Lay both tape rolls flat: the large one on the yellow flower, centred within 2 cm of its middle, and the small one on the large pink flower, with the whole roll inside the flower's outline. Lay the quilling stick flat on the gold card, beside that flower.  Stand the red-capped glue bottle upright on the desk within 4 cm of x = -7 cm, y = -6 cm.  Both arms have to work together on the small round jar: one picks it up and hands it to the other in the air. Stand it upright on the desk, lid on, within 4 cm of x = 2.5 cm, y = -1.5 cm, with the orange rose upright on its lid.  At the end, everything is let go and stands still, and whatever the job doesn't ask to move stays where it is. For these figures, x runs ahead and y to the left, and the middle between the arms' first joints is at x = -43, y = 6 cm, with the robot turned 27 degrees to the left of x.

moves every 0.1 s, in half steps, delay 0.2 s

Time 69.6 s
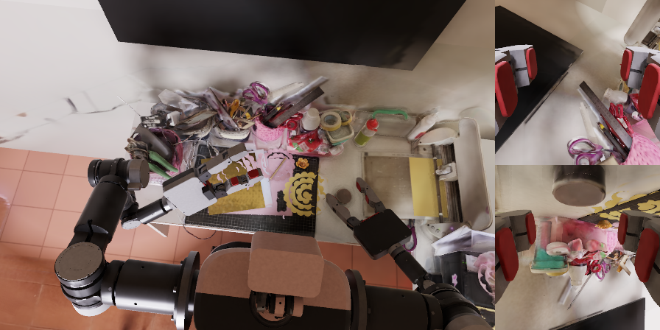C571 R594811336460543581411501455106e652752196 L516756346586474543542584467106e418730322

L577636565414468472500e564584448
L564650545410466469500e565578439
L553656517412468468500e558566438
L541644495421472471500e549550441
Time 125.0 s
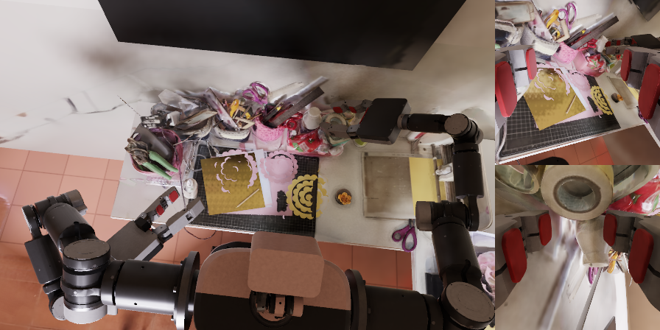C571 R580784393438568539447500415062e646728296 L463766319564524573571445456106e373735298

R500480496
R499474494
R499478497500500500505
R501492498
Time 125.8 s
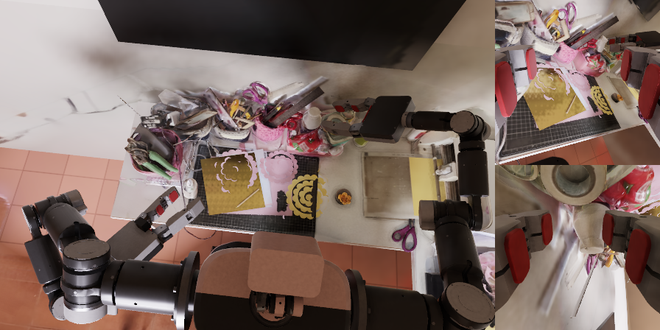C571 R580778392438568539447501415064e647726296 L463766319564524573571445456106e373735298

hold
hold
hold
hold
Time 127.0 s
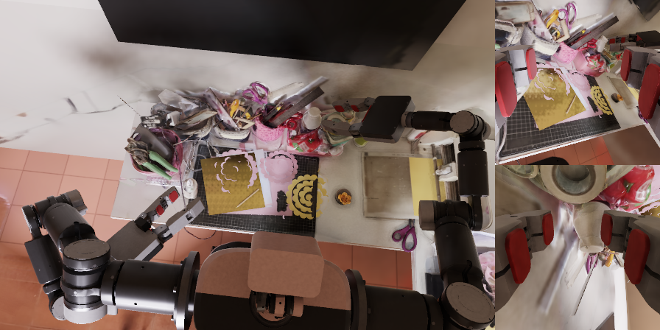C571 R580777392438568539447501415064e647726296 L463766319564524573571445456106e373735298

hold
hold
hold
hold
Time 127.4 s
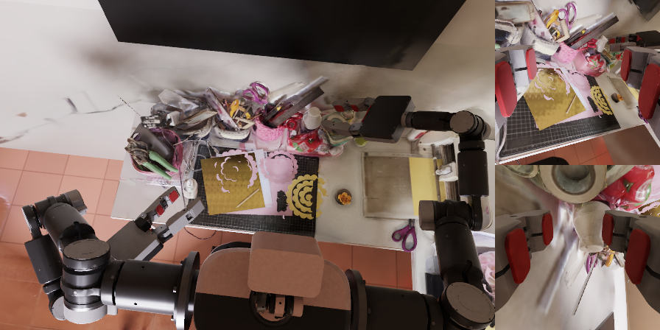C571 R580777392438568539447501415067e647726296 L463766319564524573571445456106e373735298

hold
hold
hold
R500500500499500502505
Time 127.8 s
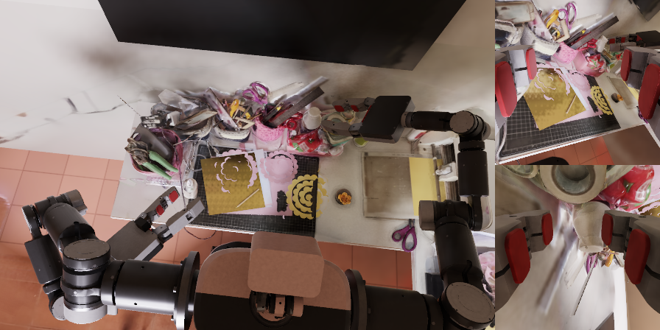C571 R580777392438568539447501415062e647726296 L463766319564524573571445456106e373735298

hold
hold
R500498500500500500505
hold
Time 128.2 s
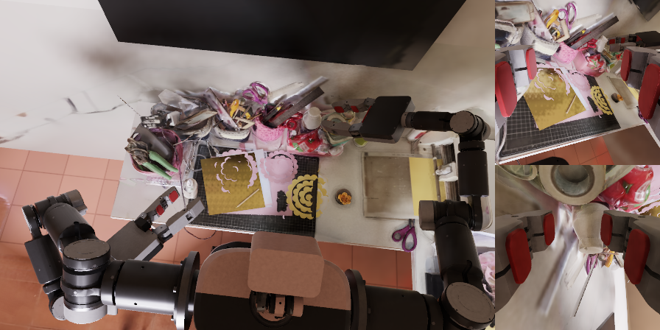C571 R580778392438568539447500415067e647726296 L463766319564524573571445456106e373735298

hold
hold
hold
hold
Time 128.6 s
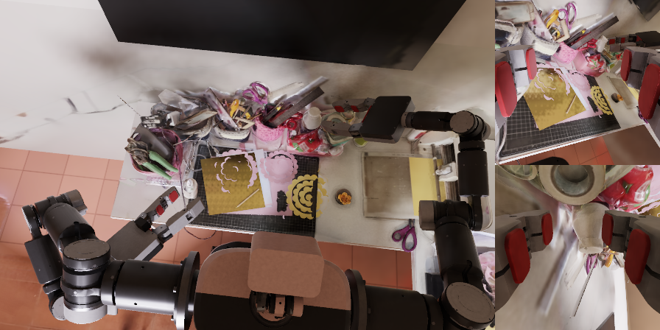C571 R580778392438568539447500415062e647726296 L463766319564524573571445456106e373735298

hold
hold
R500500500502500501505
hold
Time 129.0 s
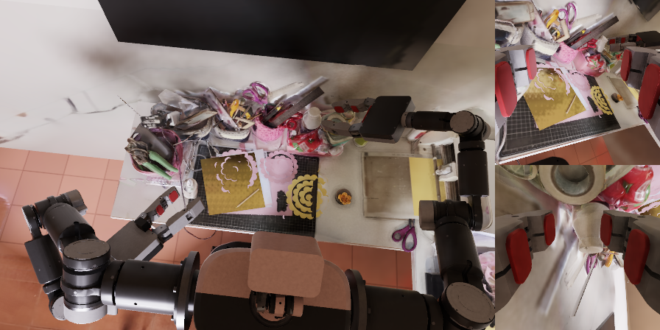C571 R580778392438568539447501415067e647726296 L463766319564524573571445456106e373735298

hold
R500500500500500500505
hold
hold
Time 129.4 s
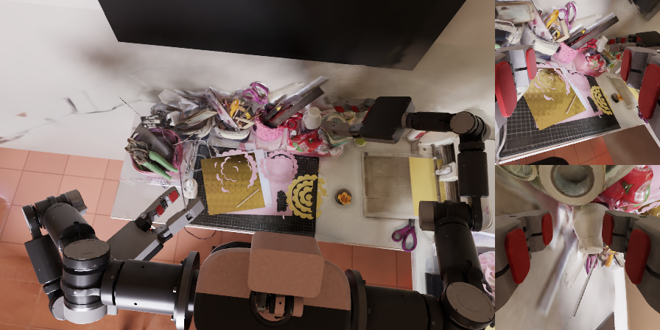C571 R580778392438568539447501415062e647727296 L463766319564524573571445456106e373735298

hold
hold
R500502500500500500505
hold
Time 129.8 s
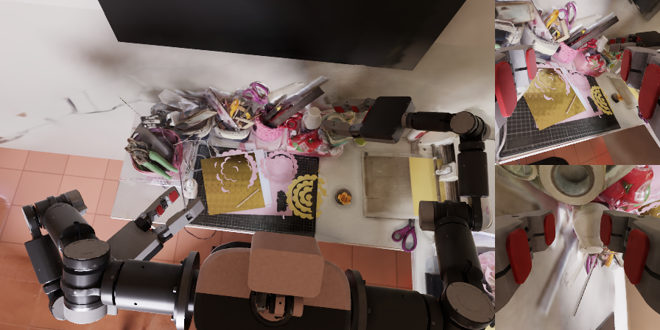C571 R580778392438568539447501415067e647727296 L463766319564524573571445456106e373735298

hold
R500500500500500500505
hold
hold
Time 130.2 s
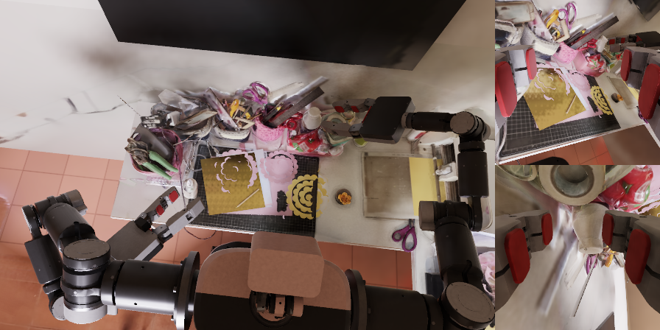C571 R580778392438568539447501415063e647727296 L463766319564524573571445456106e373735298

R500500500500500500505
hold
hold
hold
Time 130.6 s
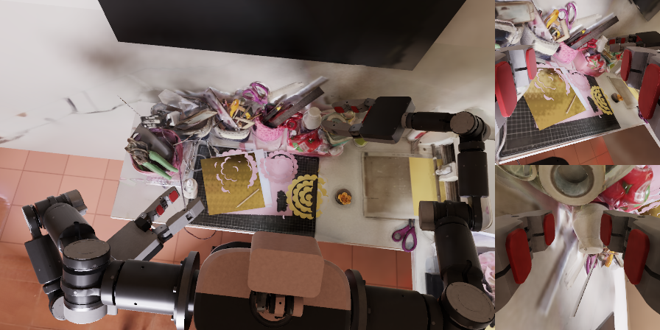C571 R580778392438568539447501415066e647727296 L463766319564524573571445456106e373735298

hold
R500500500500500500505
hold
hold
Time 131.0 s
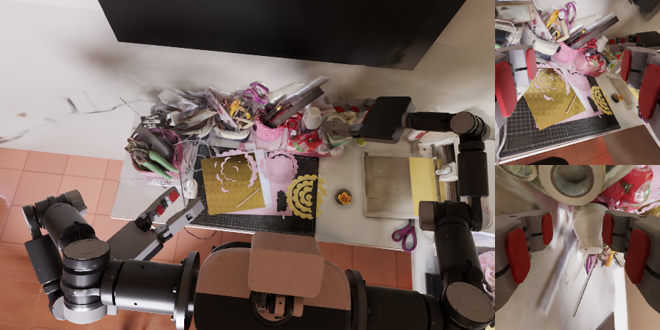C571 R580778392438568539447500415065e647727296 L463766319564524573571445456106e373735298

R500500500500500500505
hold
hold
hold
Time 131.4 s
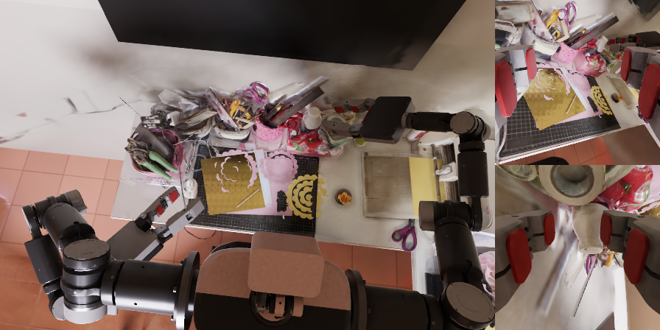C571 R580778392438568539447500415065e647727296 L463766319564524573571445456106e373735298

hold
R500500500500500500505
hold
hold
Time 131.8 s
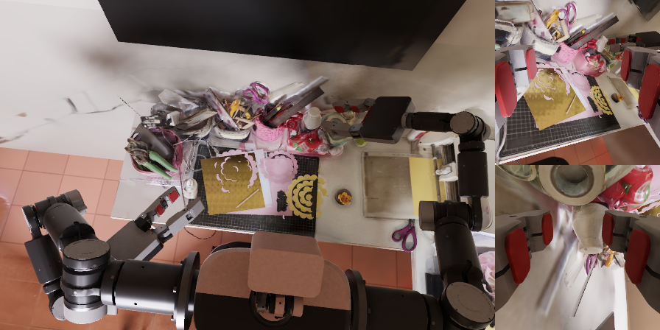C571 R580778392438568539447500415066e647727296 L463766319564524573571445456106e373735298

R500500500500500500506
hold
hold
hold
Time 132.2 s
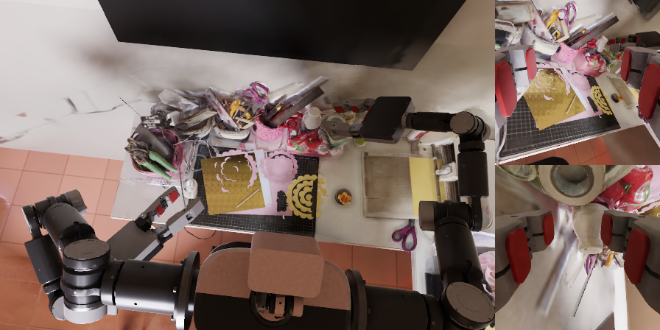C571 R580778392438568539447500415064e647727296 L463766319564524573571445456106e373735298

hold
hold
hold
hold
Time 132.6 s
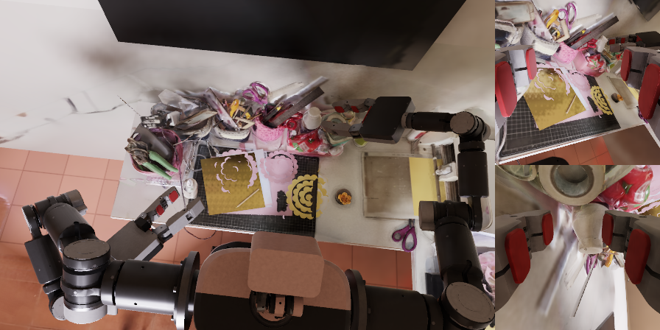C571 R580778392438568539447500415067e647727296 L463766319564524573571445456106e373735298

hold
hold
hold
R500500500500500500505
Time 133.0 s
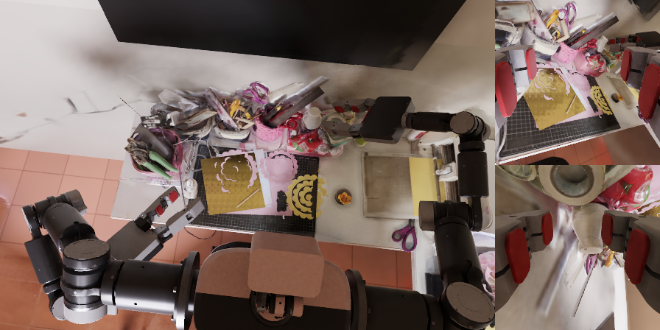C571 R580778392438568539447500415062e647727296 L463766319564524573571445456106e373735298

hold
hold
R500498500500500500505
hold
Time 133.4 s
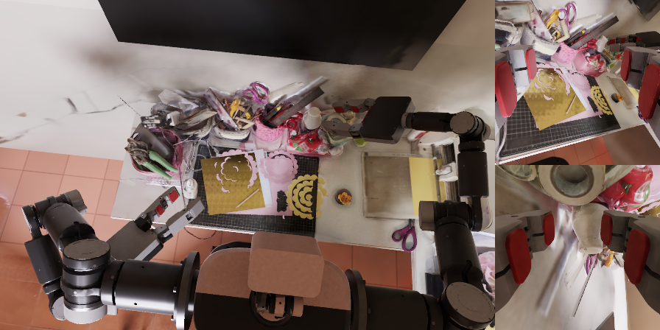C571 R580778392438568539447500415067e647727296 L463766319564524573571445456106e373735298

hold
hold
hold
hold
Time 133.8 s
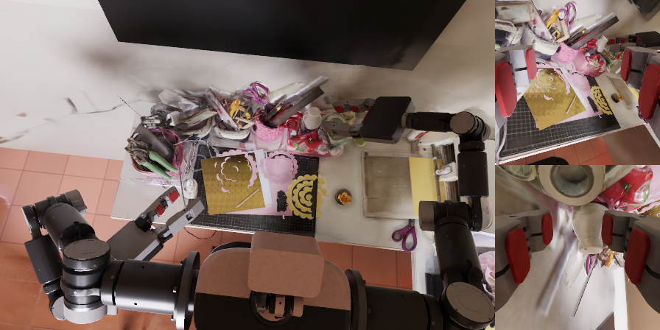C571 R580778392438568539447500415062e647727296 L463766319564524573571445456106e373735298

hold
hold
R500500500500500500505
hold
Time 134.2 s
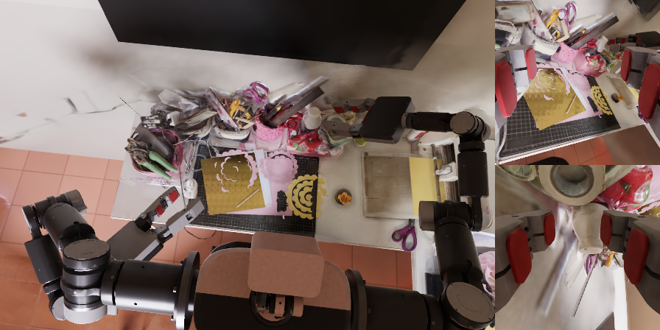C571 R580778392438568539447500415067e647727296 L463766319564524573571445456106e373735298

hold
R500500500500500500505
hold
hold
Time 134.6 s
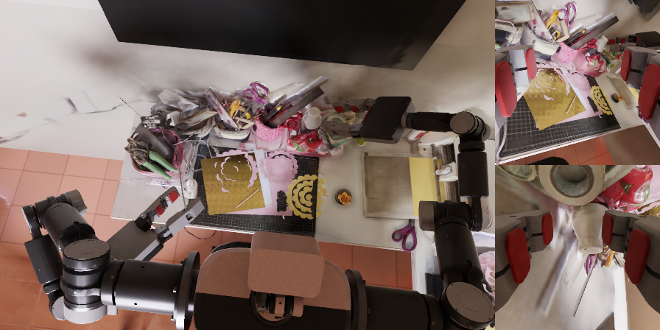C571 R580778392438568539447500415062e647727296 L463766319564524573571445456106e373735298

hold
hold
R500500500500500500505
hold
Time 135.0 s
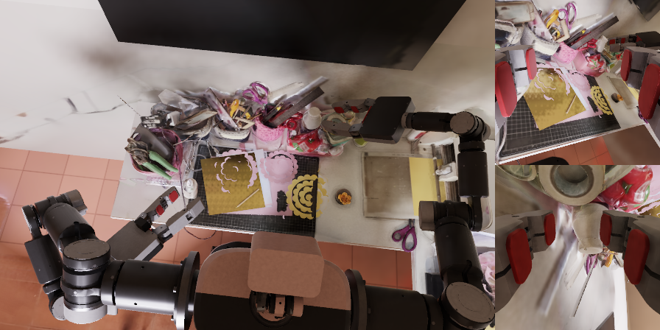C571 R580778392438568539447500415067e647727296 L463766319564524573571445456106e373735298

hold
R500500500500500500506
hold
hold
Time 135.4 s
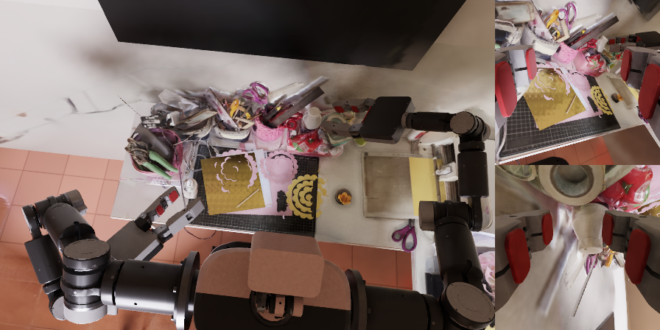C571 R580778392438568539447500415064e647727296 L463766319564524573571445456106e373735298

hold
hold
hold
hold
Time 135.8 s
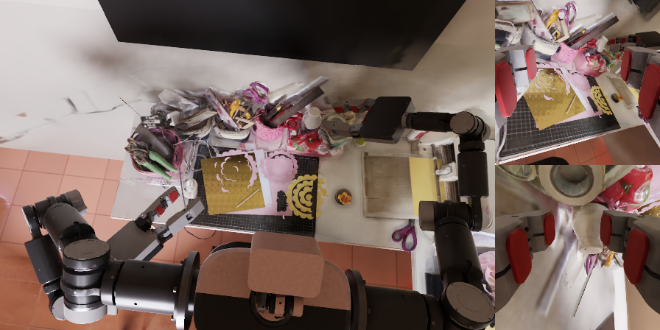C571 R580778392438568539447500415067e647727296 L463766319564524573571445456106e373735298

hold
R500500500500500500505
hold
hold
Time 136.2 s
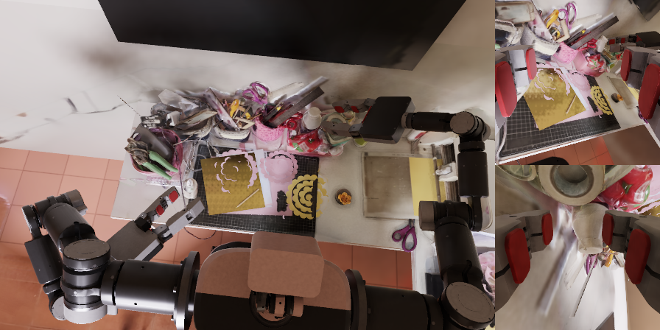C571 R580778392438568539447500415065e647727296 L463766319564524573571445456106e373735298

R500500500500500500505
hold
hold
hold
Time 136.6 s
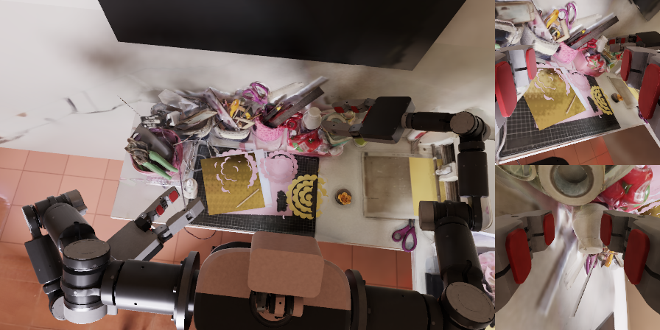C571 R580778392438568539447500415064e647727296 L463766319564524573571445456106e373735298

hold
R500500500500500500505
hold
hold
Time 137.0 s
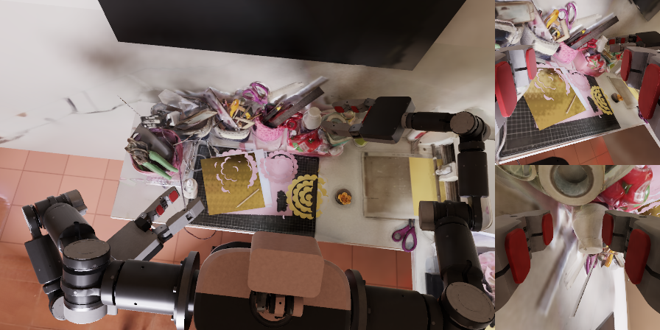C571 R580778392438568539447500415066e647727296 L463766319564524573571445456106e373735298

R500500500500500500506
hold
hold
hold
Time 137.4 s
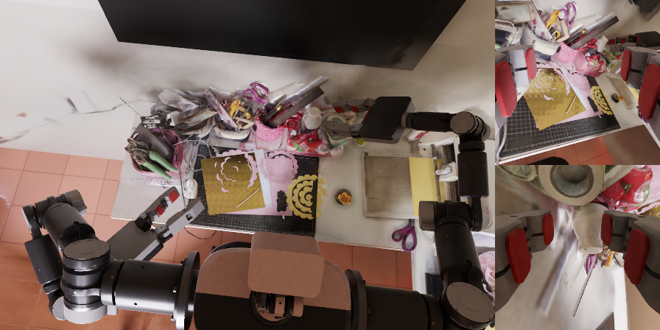C571 R580778392438568539447500415064e647727296 L463766319564524573571445456106e373735298

hold
hold
hold
hold
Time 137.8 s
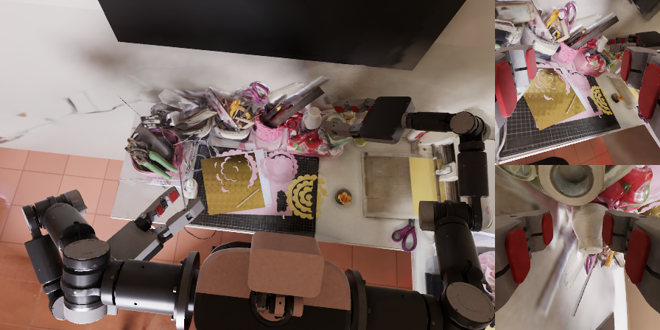C571 R580778392438568539447500415067e647727296 L463766319564524573571445456106e373735298

hold
hold
hold
R500500500500500500505
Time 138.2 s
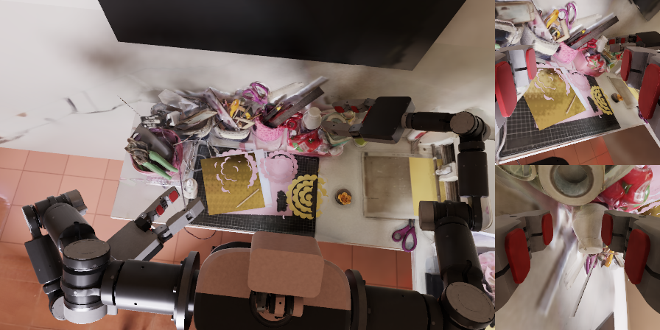C571 R580778392438568539447500415062e647727296 L463766319564524573571445456106e373735298

hold
hold
R500500500500500500505
hold
